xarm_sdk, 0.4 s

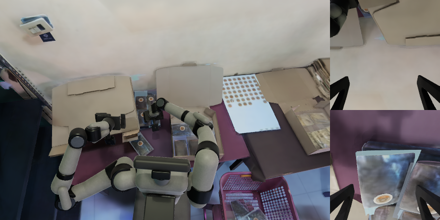R 459 91 76, 20 -3 -98, -23 97 -7, 80. L 281 252 415, 79 -3 -61, 0 100 -4, 89. Camera -181 -17 1263, 51 3 -86, 7 -100 1
right.set_servo_cartesian([459.0, 90.7, 76.3, -175.7, 10.7, -165.6])
right.set_gripper_position(757)
left.set_servo_cartesian([280.6, 252.1, 415.4, -176.3, 52.4, -177.2])
left.set_gripper_position(841)

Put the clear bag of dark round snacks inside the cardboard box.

right.set_servo_cartesian([435.4, 86.9, 77.8, -177.7, 14.0, -161.1])
right.set_gripper_position(761)
left.set_gripper_position(847)
